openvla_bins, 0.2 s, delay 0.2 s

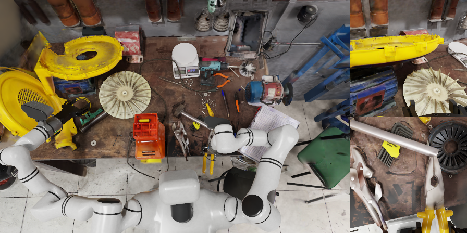R 158 168 1010, 0 33 94, 99 16 -5, 46. L -405 -55 946, 30 -53 79, 94 30 -15, 62. Camera 1089, -1 -33 -94

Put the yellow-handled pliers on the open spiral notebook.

169 115 132 128 128 132 0 128 128 128 128 128 128 255
